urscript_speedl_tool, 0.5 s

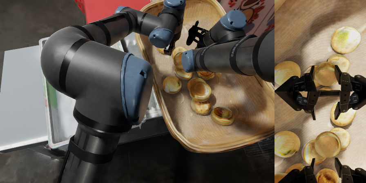R 261 760 566, -18 96 23, 39 -14 91, 48. L 159 756 613, 11 99 11, 40 -14 91, 49. Camera 894, -1 89 45, 100 1 0

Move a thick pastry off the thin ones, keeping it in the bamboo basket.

speedl(in_tool([-0.016, 0.008, 0.027, 0.00, 0.00, 0.00]), a=5) # right
rq_move(116) # right
speedl(in_tool([-0.006, 0.007, 0.033, 0.00, 0.00, 0.00]), a=5) # left
rq_move(114) # left
